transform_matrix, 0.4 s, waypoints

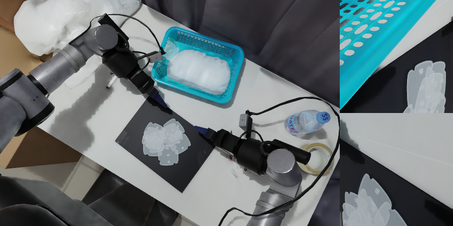R 370 -101 50, 2 77 -63, 10 -63 -77, 103. L 377 90 50, -5 -78 -63, -15 -61 77, 103. Camera 260 -54 919, 11 10 -99, 56 -83 -2
right matrix: 0.995 0.096 0.024 0.370 0.042 -0.631 0.775 -0.101 0.090 -0.770 -0.632 0.050; gripper: 0.103
left matrix: 0.987 -0.153 -0.046 0.377 -0.131 -0.615 -0.778 0.090 0.091 0.774 -0.627 0.050; gripper: 0.103

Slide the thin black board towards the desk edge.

right matrix: 0.995 0.101 0.018 0.341 0.050 -0.631 0.774 -0.105 0.089 -0.769 -0.632 0.049
left matrix: 0.988 -0.149 -0.040 0.348 -0.124 -0.617 -0.777 0.095 0.091 0.773 -0.628 0.048
